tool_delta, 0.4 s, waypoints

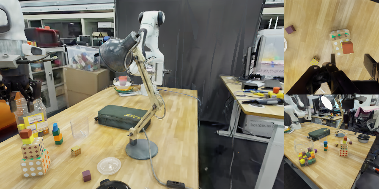R -392 221 508, 1 100 -6, -100 1 1, 52. Camera 479, 0 31 95, 100 -2 0

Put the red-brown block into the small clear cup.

R492512535499494481499
